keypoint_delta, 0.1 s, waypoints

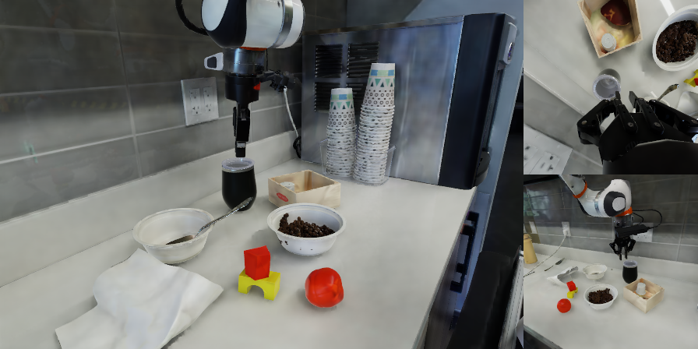R -56 175 702, -10 99 6, 13 7 -99, 24. Camera 339, -1 32 95, 100 4 0

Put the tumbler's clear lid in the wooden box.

R494504505506500504505500494
